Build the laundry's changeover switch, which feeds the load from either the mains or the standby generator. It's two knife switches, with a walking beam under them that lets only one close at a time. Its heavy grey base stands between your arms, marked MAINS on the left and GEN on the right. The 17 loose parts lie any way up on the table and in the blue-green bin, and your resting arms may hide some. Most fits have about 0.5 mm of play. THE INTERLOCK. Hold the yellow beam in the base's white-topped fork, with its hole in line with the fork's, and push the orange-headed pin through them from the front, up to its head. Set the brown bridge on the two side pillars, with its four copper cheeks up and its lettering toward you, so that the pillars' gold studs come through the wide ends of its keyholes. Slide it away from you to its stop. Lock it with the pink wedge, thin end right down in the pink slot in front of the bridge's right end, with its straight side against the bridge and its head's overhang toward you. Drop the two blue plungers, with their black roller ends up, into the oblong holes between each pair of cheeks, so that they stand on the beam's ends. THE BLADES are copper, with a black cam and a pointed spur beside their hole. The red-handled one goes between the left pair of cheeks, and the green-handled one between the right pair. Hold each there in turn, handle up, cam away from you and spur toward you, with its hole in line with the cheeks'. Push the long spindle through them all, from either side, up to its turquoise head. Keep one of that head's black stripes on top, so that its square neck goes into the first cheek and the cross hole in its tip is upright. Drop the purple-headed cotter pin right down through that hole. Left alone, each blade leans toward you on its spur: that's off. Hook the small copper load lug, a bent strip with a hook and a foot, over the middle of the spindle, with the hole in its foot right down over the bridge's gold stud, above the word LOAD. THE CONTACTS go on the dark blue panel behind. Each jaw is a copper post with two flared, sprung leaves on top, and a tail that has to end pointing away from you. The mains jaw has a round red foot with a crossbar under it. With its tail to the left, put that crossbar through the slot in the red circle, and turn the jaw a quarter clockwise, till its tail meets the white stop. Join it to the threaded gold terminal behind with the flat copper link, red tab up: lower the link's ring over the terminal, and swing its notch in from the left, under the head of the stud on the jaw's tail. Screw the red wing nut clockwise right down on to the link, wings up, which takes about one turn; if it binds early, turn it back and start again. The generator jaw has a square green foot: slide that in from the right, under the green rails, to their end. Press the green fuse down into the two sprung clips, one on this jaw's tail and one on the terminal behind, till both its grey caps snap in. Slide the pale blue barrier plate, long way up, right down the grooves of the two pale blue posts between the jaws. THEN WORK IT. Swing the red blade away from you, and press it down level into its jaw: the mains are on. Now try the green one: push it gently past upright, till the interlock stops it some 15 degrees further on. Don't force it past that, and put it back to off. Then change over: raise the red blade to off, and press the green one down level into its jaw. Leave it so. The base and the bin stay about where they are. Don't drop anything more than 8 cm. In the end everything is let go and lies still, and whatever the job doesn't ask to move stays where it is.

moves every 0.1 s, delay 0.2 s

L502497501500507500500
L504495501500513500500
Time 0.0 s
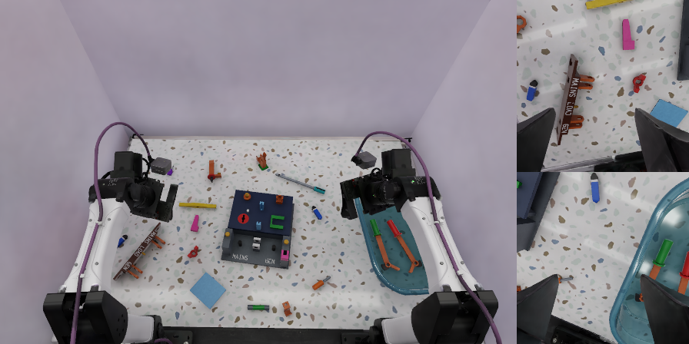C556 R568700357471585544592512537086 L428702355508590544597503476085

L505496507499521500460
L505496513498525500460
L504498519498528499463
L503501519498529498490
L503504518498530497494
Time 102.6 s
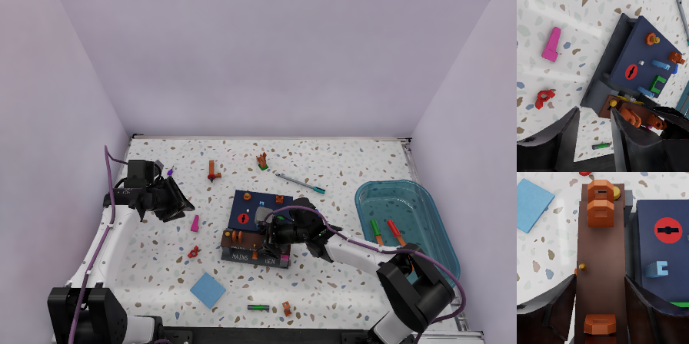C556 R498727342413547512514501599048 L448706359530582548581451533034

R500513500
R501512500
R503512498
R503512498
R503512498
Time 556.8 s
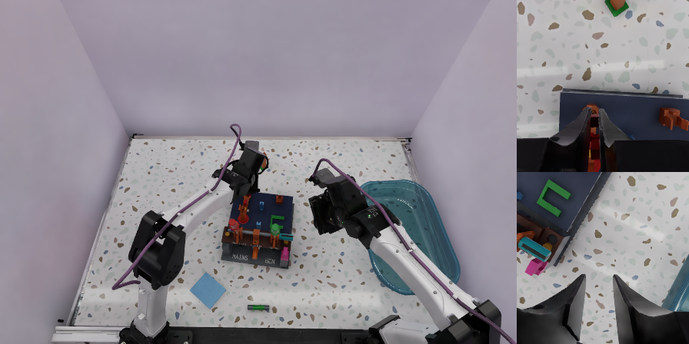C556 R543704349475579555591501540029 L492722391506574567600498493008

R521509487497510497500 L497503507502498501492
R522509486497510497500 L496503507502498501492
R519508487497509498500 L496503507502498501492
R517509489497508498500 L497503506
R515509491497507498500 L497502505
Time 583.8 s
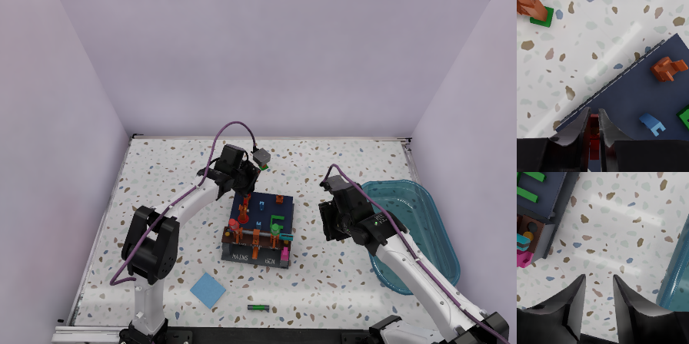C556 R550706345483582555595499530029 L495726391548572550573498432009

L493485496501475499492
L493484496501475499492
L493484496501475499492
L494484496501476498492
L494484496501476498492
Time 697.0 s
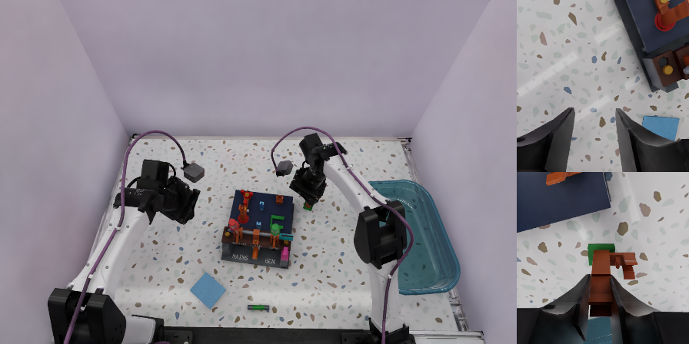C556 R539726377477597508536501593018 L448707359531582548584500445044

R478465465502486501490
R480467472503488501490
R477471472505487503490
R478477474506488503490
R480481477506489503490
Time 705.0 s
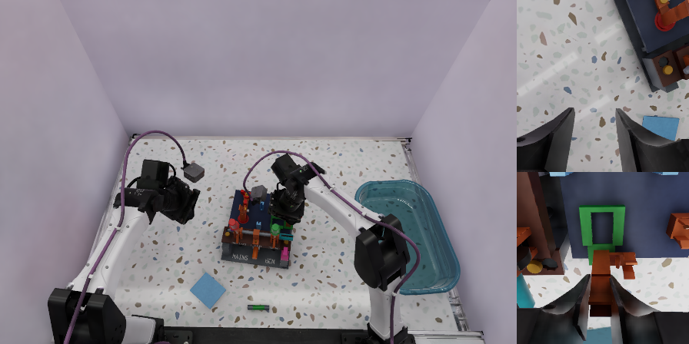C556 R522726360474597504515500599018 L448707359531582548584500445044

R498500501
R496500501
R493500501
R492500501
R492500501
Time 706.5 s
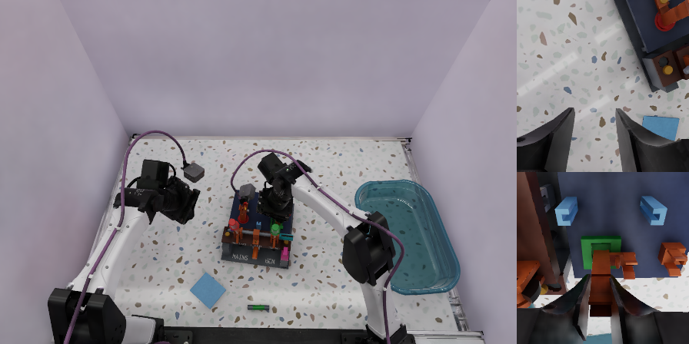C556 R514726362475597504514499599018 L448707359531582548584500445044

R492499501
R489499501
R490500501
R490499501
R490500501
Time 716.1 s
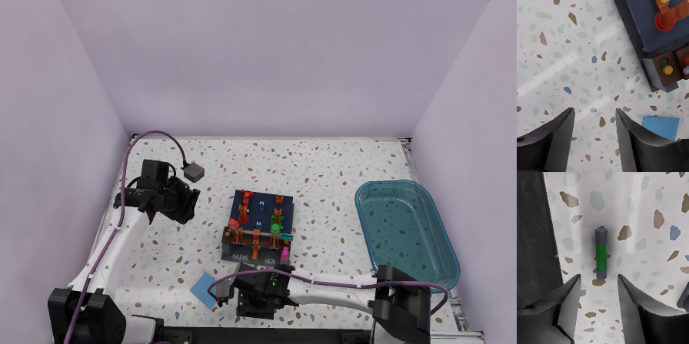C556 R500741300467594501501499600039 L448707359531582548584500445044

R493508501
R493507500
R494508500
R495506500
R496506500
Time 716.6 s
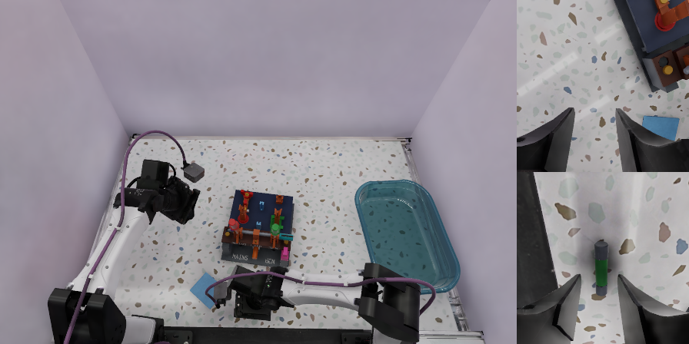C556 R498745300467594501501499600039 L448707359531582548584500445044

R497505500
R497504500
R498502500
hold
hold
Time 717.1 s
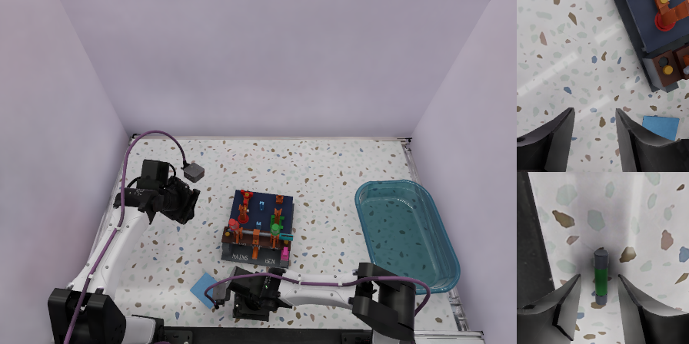C556 R497747300466594501501499600039 L448707359531582548584500445044

hold
R499500500500500500461
R499500500500500500461
R499500500499500500475
R499500500500500500489
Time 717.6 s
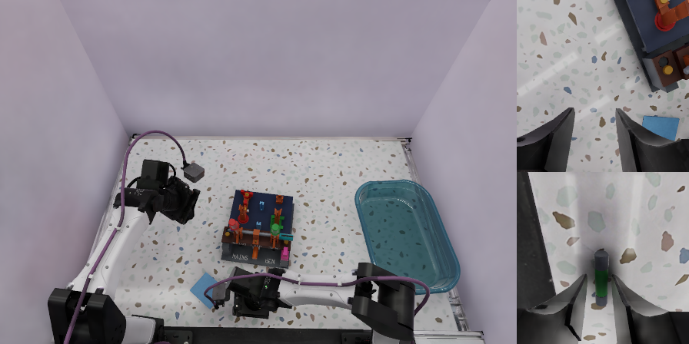C556 R497747300466594501501499600012 L448707359531582548584500445044

R499500500500500500489
R499500500500500500489
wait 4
R500496500
R500493500
R501486500
R501478500
R500467501
R497457502
R494444503
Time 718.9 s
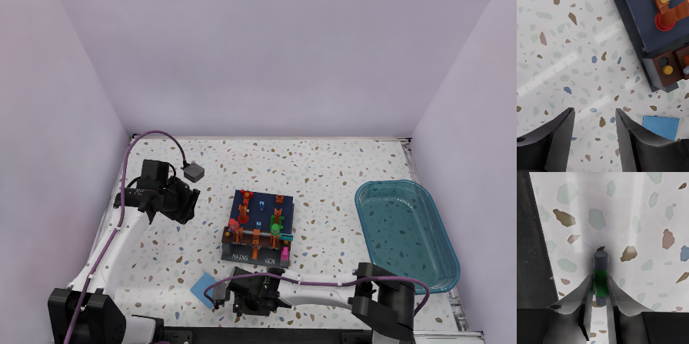C556 R497746299468595501501500600012 L448707359531582548584500445044

R493434503500500501490
R494423503
R497418501
R507416498
R515417496499500496490
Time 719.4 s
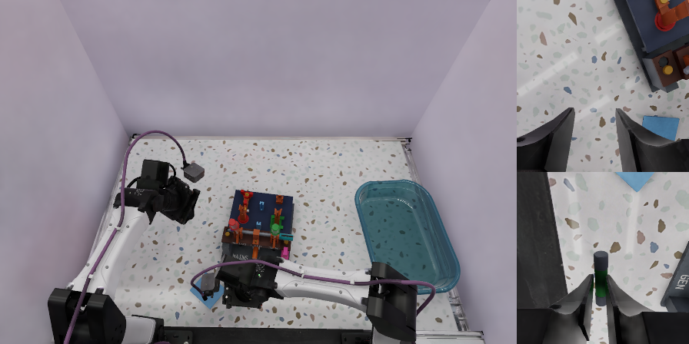C556 R489725302465593502501499600012 L448707359531582548584500445044

R525421493499500495490
R532424491498501494490
R533430495499505496490
R532434500499509498490
R525451513499516499490
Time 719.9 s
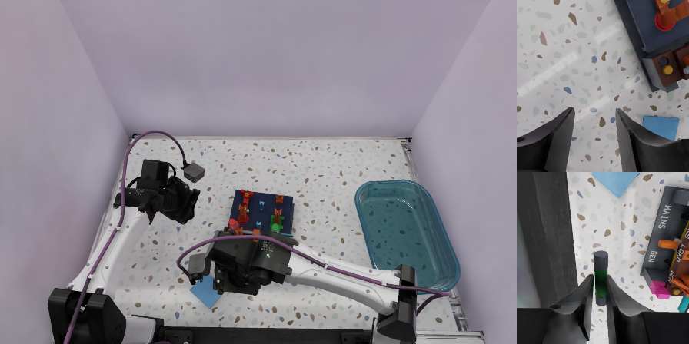C556 R489693302460592503502498600012 L448707359531582548584500445044

R519467525499522500490
R515483535498526500490
R512490542499529501490
R510489543499529504490
R507486543500529506490
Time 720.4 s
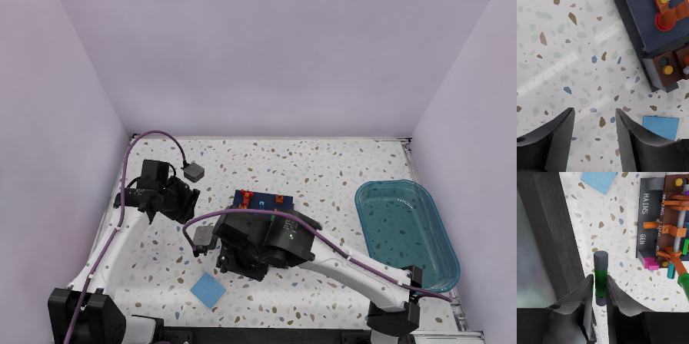C556 R492680310458590512524499597013 L448707359531582548584500445044

R507484543501529508490
R507483545501529509490
R508484545501529509490
R507483547502529510490
R508482548503529511490
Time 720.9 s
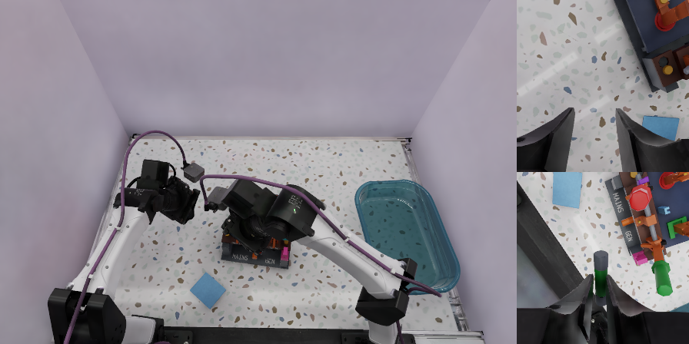C556 R493677325459588525555502584013 L448707359531582548584500445044

R509482548503529511490
R511481549503529512490
R512479550504529513490
R514480550504529512490
R516480550505529513490
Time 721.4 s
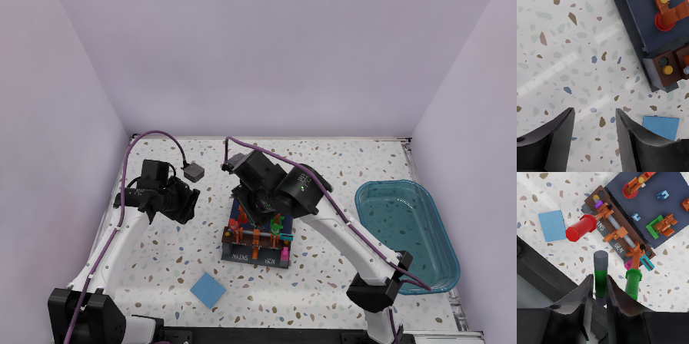C556 R496674341461584538579508561013 L448707359531582548584500445044

R517479550505529513490
R521481548504529513490
R522479549505529513490
R525480548505529513490
R527480547506529513490
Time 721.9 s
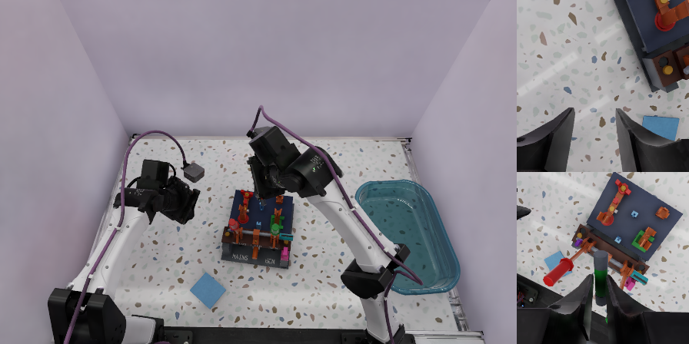C556 R501671358466578552593518533013 L448707359531582548584500445044

R530481546506529513490
R529492545504526510490
R526503544502524507490
R520508536500518504490
R513521526497513500490
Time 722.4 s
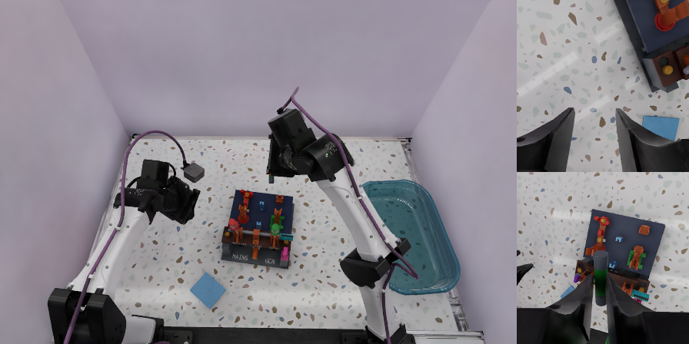C556 R510669373476574563596529503013 L448707359531582548584500445044

R509526516495508497490
R510532509493506494490
R510522509495504496490
R510529507494504494490
R511535506492503493490
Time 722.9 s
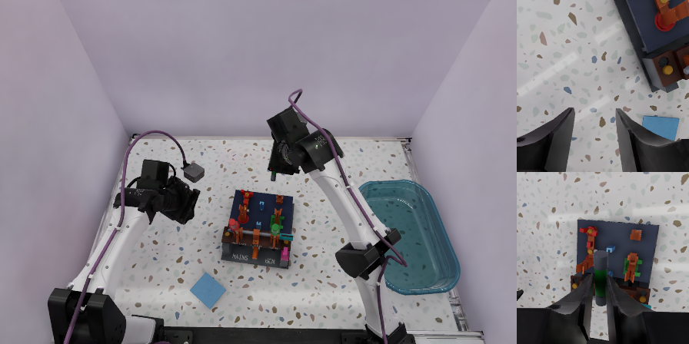C556 R511681379484580557597525492013 L448707359531582548584500445044

R511541504490503491490
R510529505494503494490
R511532504493503493490
R513534501492503492490
R513536502492502493490
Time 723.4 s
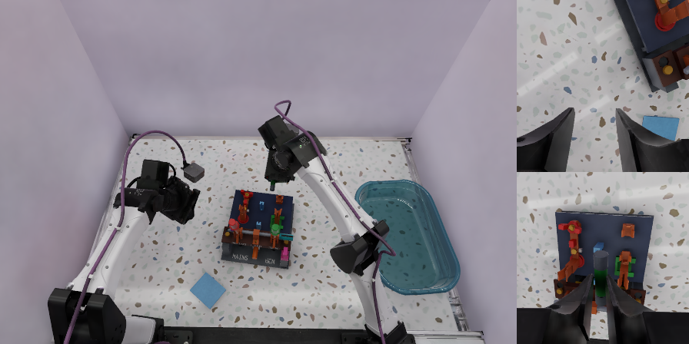C556 R511697378492588546598515489013 L448707359531582548584500445044

R513531502494502493490
R512534503494502494490
R510529506497502496490
R508527507498502497490
R509526506499502497490
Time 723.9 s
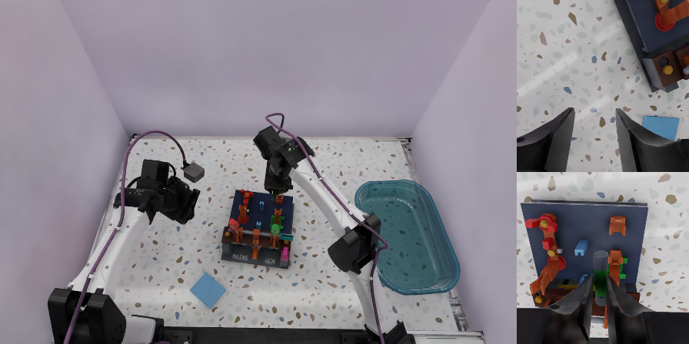C556 R512710377499593537599506488013 L448707359531582548584500445044

R508519507
R509516507501502499490
R508508507502502499490
R508501507503502500490
R509500506502502500490
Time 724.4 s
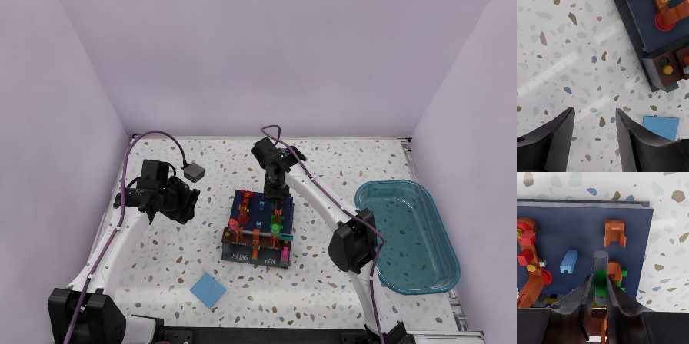C556 R513722376502595532599502488013 L448707359531582548584500445044

R511502503
R511501503
R512501503501502499490
R511496504
R513493502
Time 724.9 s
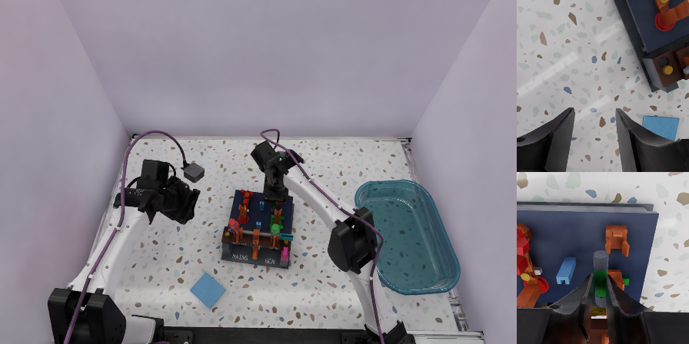C556 R512726377502595532599502488013 L448707359531582548584500445044

R513492501
R513492501
R513492501
R513492501
R513491501
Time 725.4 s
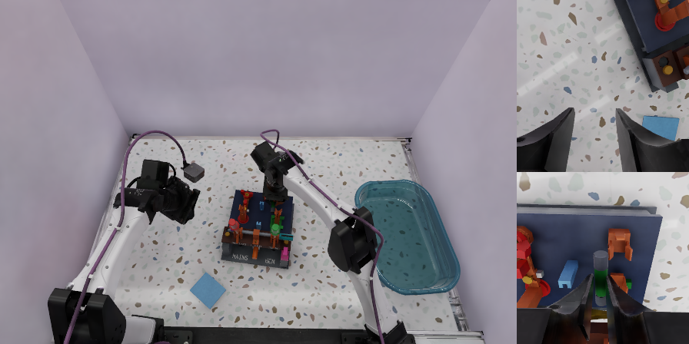C556 R512726377502595533599503488013 L448707359531582548584500445044

R513490500
R513490500
R512491501501502498490
R510493500501501497490
R503499499
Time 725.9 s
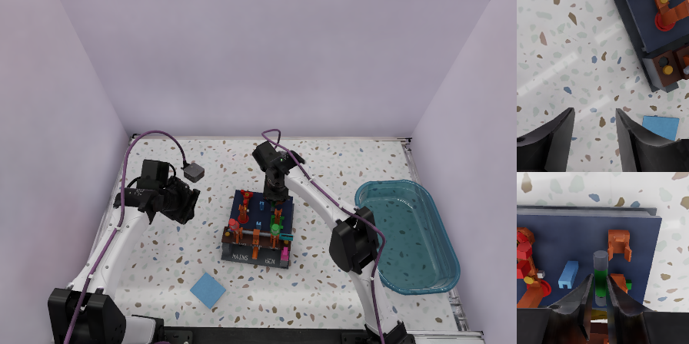C556 R515725378502594533599503486013 L448707359531582548584500445044

R491502497
R486503496500497502490
R487503497500497502490
R489502498500497502490
R492502500
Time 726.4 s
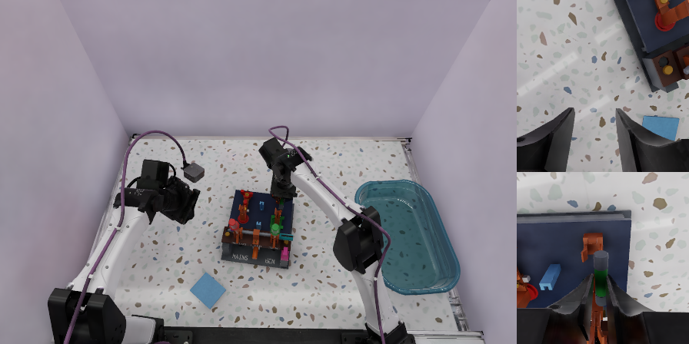C556 R518723378506594533599500484013 L448707359531582548584500445044

R495502502
R496502503
R497502503
R498502502
R499502502
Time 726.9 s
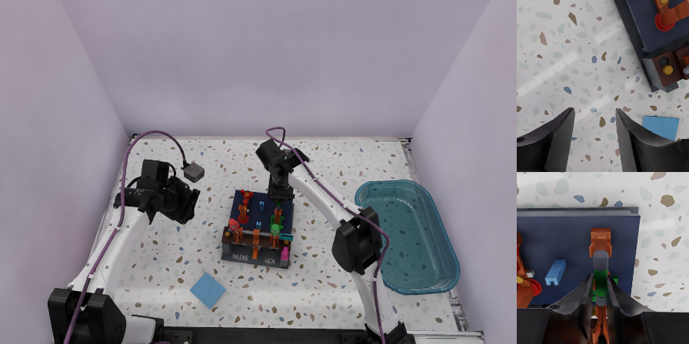C556 R516723377504594533599501485013 L448707359531582548584500445044

R500502502
R501503501
R501502501
R501503501
R502504501
R502506501
R503508501500501499490
R504510500
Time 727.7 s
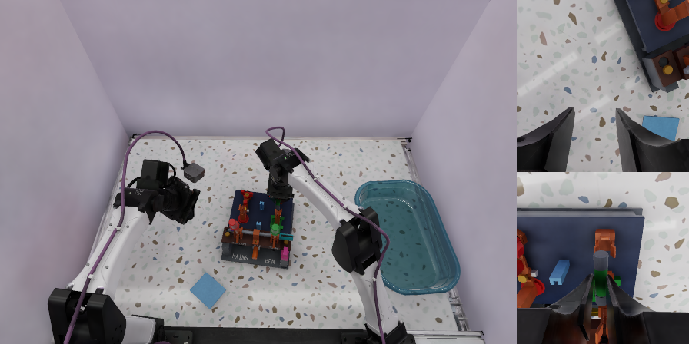C556 R516723378503594534599502486013 L448707359531582548584500445044

R504509499
R504505500
R503501501
R504501501
R504501500
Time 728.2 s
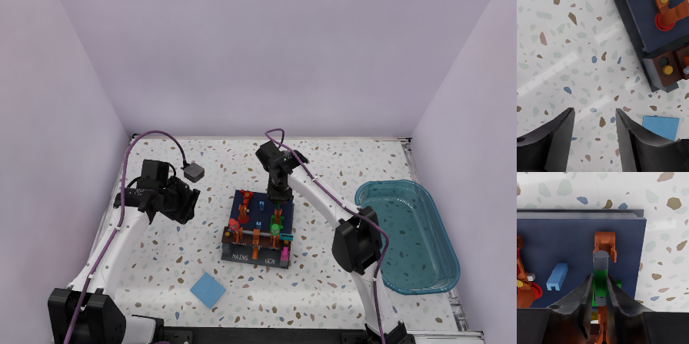C556 R516726378503594534599502486013 L448707359531582548584500445044

R504501500
R503501500
hold
R500498501
R500497501
R500497501
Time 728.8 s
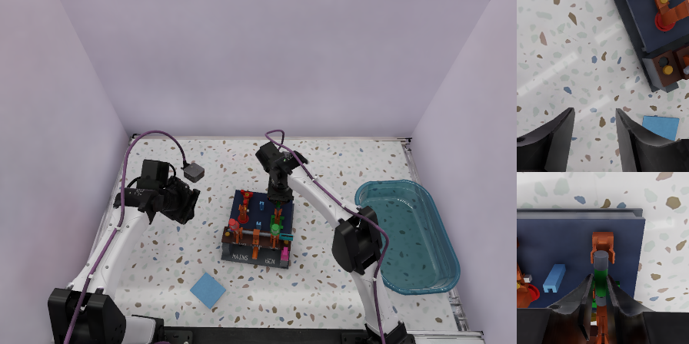C556 R516726377504594533599501486013 L448707359531582548584500445044

R500497501
R500498501
R500497501
R500498501
R500498501
R500498501
R500498500
R500498500
R500498500
R500498500
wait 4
R501500500
R502501500
R502502500
R501502500
hold
R500502500
R500504500
R500505500
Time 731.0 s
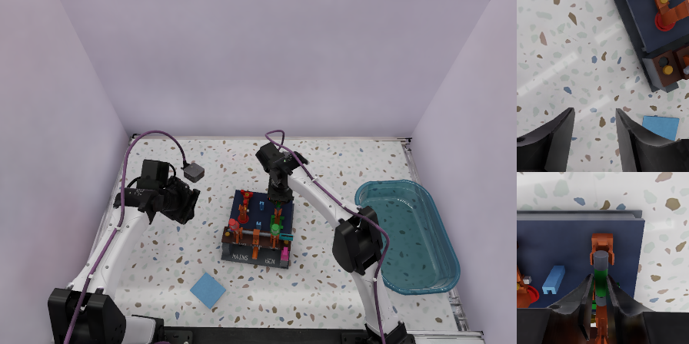C556 R516727377504594534599501486013 L448707359531582548584500445044

R500507500
R500508500
R500509500
R499511500
R500513500
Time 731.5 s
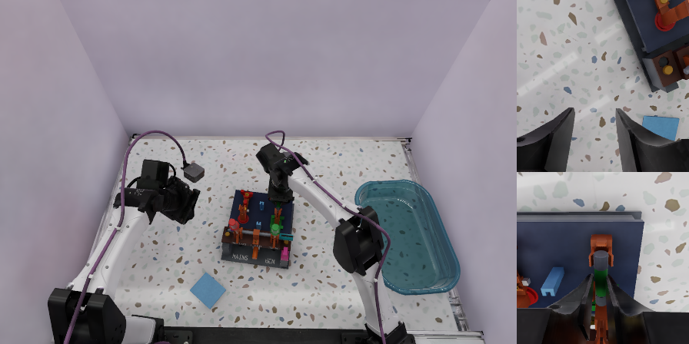C556 R517727378504594535599501486013 L448707359531582548584500445044

R500515500
R500517500
R499518500
R500520500
R500521499
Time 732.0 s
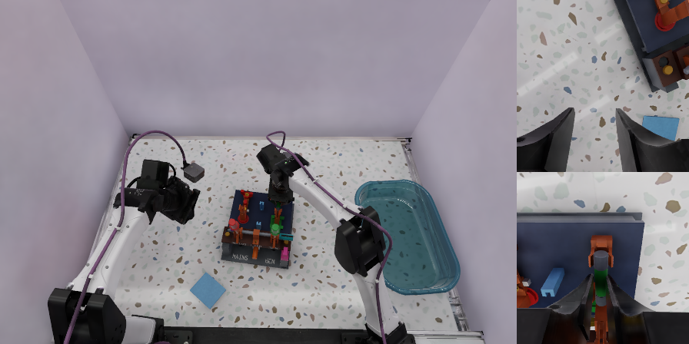C556 R516728378503593536599502486013 L448707359531582548584500445044

R500522499
R500521498497500499490
R499519499
R499521499
R499522499
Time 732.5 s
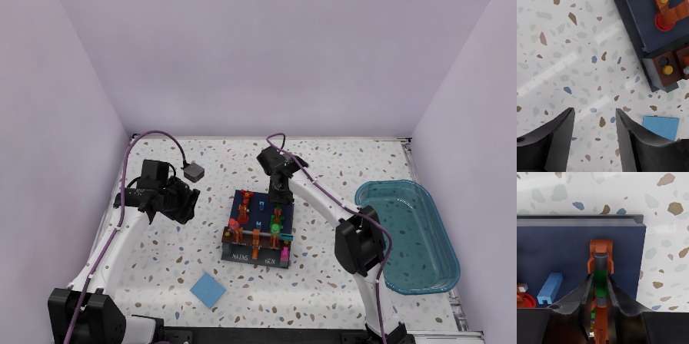C556 R517730378504593536599502485013 L448707359531582548584500445044

R500524499
R499526499497500499490
R499528499497500499490
R499530499497500499490
R499532499496500499490
R499534499496500498490
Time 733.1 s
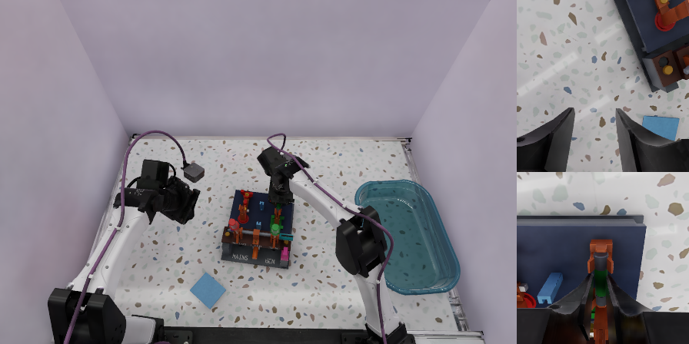C556 R517730378503593537599503486013 L448707359531582548584500445044

R499536499496500498490
R499538499496500498490
R500539499495500498490
R500538499495500498490
R500538499495500498490
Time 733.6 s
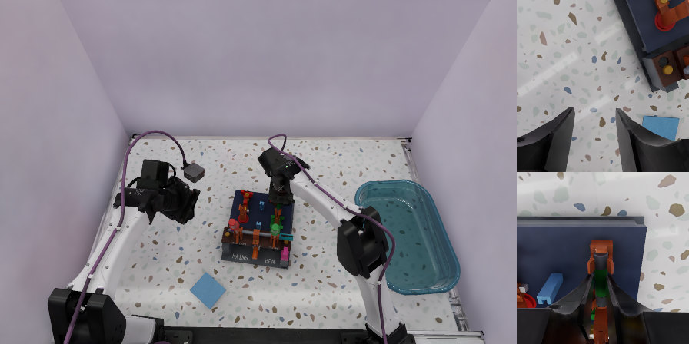C556 R517730378502592538599504486013 L448707359531582548584500445044

R500538499495500498490
R500538499495500497490
R500538499494500497490
R500538499494500497490
R500538499494500497490
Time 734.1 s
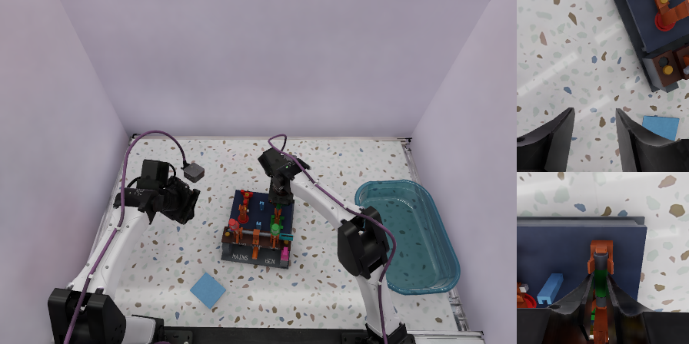C556 R517730378502592538599504486013 L448707359531582548584500445044

R500538499494500497490
R500523499497500498490 L500499496498497499500
R500508500499500499490 L500498491496495498500
R501500500500500500490 L500498489495493497500
R501501500500500500516 L501495483490488495540
R501501500500500500516 L502492478488484493540
R501498499500500500515 L502493475485480492529
R502495498 L503496476484478492500
R502488496 L503502475482477492500
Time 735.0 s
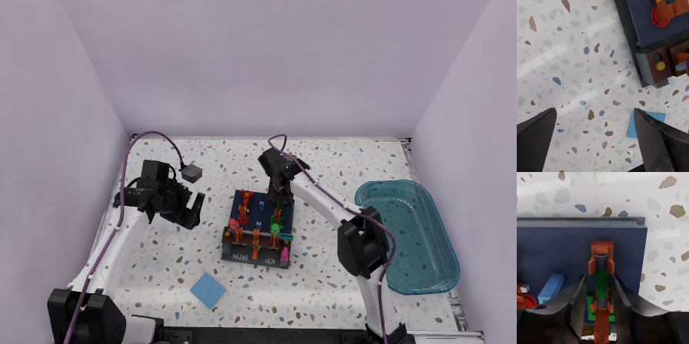C556 R516730378502592539599504486027 L449707354531585542589490456084

R502481495500500500500 L503507475482476492500
R503473491 L503511476481476493500
R503466489 L502516475480475494500
R507461487501496501500 L502521472479475495500
R511461485502492501500 L501526470477475496500
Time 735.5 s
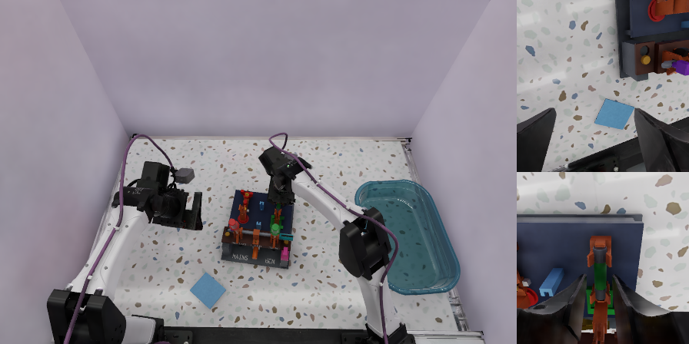C556 R517725377502592539599504486027 L450709348529589534595476482084

R520465479502489500500 L501524472479476497500
R527473472502486499500 L501521476481478498500
R531481470501484498500 L500520478482480498500
R532486472502483499500 L500519478483482499500
R529487475504483500500 L500519478483482499500
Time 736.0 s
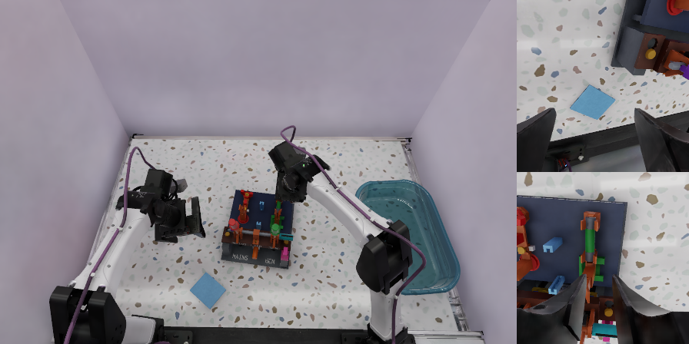C556 R525711369497590544600506495027 L451715341527593523595470511084

R528490474505482500500 L500518478483482500500
R517494483504485500500 L499515481486486500500
R516496483504486500500 L498515481485486501500
R517499481505486499500 L498516480484485501500
R523504474504485498500 L498517478483484501500
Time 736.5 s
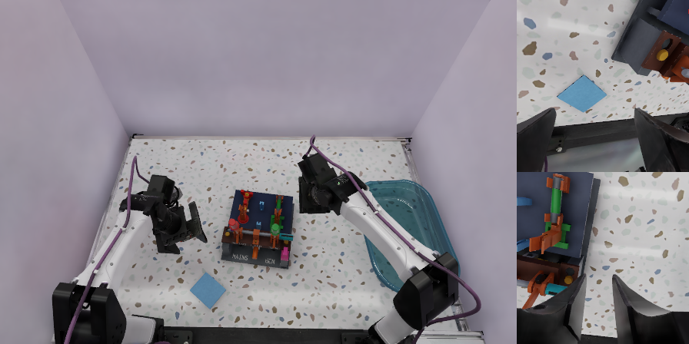C556 R537703360491586550599505510027 L452719337526595516591471530084

R525503472505485498500 L498520474481481502500
R523503475507485499500 L498520471479478502500
R518509479505487498500 L498521470478475503500
R514513482503488498500 L498521469477474504500
R505511492501491499500 L498522471478474504500
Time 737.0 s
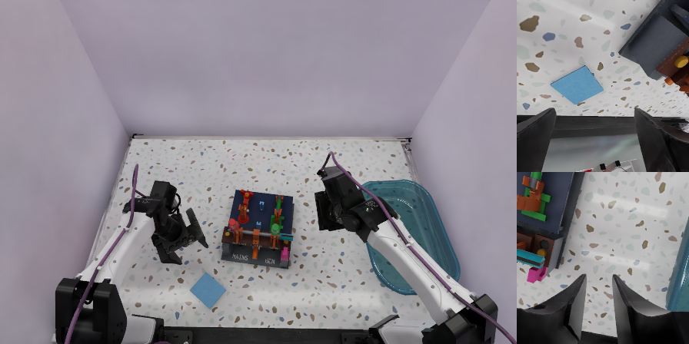C556 R549703347487582555598501522027 L453724331524597506583476551084

R499510499500493500500 L498523472478473505500
R495508503499495500500 L498526476481479504500
R494508504498496500500 L498526481485485504500
R494508503498496500500 L498524486489490504500
R495508502497496500500 L498521491493493503500
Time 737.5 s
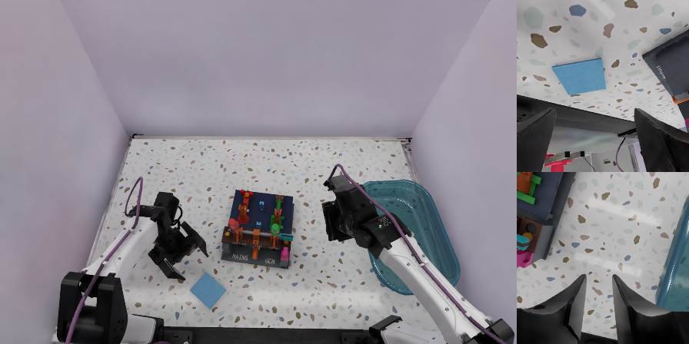C556 R551704345485581557596499526027 L453731324522597492568491573084

R495509502497497500500 L497517492494495503500
R497508501497498500500 L497516491494497503500
R498505501 L497515490493498503500
L497514488493498503500
L497514487493499503500
